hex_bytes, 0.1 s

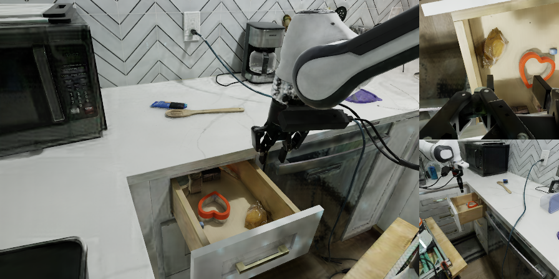R 172 404 570, -7 100 5, -97 -5 -24, 50. Camera 465, 2 53 85, 100 -4 0

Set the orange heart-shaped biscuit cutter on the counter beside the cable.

7D28879358298158B88AB
